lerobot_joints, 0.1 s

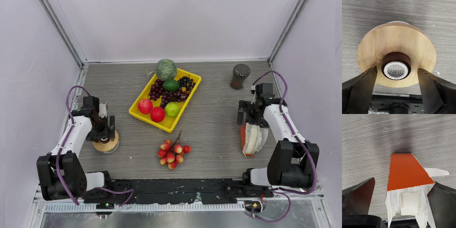R joints -7 78 55 -46 1 2, 269 -339 99, 35 -6 -93, -16 -99 1, 84. L joints 5 73 47 -50 -1 0, 218 328 82, 25 4 -97, 10 -99 -2, 64. Camera -170 -1 952, 50 2 -86, 0 -100 -3
{"right_j1.pos": -6.9, "right_j2.pos": 78.3, "right_j3.pos": 54.7, "right_j4.pos": -45.6, "right_j5.pos": 1.0, "right_j6.pos": 2.2, "right_grip.pos": 99, "left_j1.pos": 5.5, "left_j2.pos": 72.9, "left_j3.pos": 47.5, "left_j4.pos": -49.9, "left_j5.pos": -1.1, "left_j6.pos": -0.3, "left_grip.pos": 76}

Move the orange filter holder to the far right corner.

{"right_j1.pos": -6.9, "right_j2.pos": 74.0, "right_j3.pos": 64.7, "right_j4.pos": -60.1, "right_j5.pos": 1.1, "right_j6.pos": 2.7, "right_grip.pos": 100, "left_j1.pos": 5.4, "left_j2.pos": 68.4, "left_j3.pos": 59.9, "left_j4.pos": -66.7, "left_j5.pos": -1.3, "left_j6.pos": -0.8, "left_grip.pos": 75}
